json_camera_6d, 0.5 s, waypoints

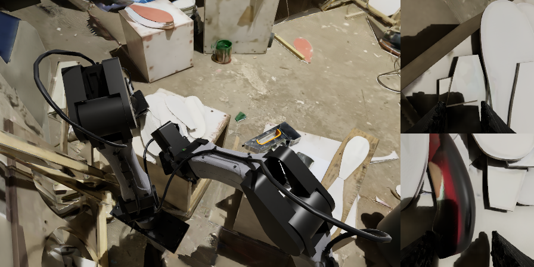R -74 74 796, -20 5 98, 93 -30 20, 48. L -205 -71 887, 15 17 97, 87 -49 -5, 30. Camera 704, 0 -58 -81
{"right": {"position": [-0.074, 0.074, 0.796], "rotation": [-0.301, -0.954, -0.011, 0.933, -0.297, 0.203], "gripper": 0.048}, "left": {"position": [-0.205, -0.071, 0.887], "rotation": [-0.473, -0.853, 0.220, 0.868, -0.494, -0.050], "gripper": 0.030}}

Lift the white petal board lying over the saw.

{"right": {"position": [-0.079, 0.073, 0.803], "rotation": [-0.305, -0.952, -0.019, 0.935, -0.304, 0.183], "gripper": 0.048}, "left": {"position": [-0.206, -0.071, 0.887], "rotation": [-0.472, -0.853, 0.221, 0.868, -0.493, -0.050], "gripper": 0.017}}
